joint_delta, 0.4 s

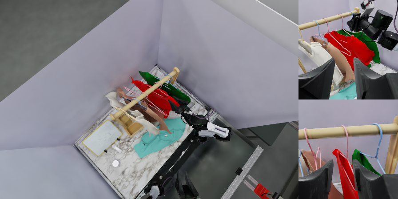R joints 27 70 91 1 31 -8, 357 -232 556, 94 -11 32, -10 -99 -7, 36. L joints -122 73 109 17 -72 57, 49 59 628, 71 -66 25, -66 -75 -10, 35. Camera 286 58 1478, 19 -20 -96, -73 -68 0

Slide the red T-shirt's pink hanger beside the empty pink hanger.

R500498498505502500499
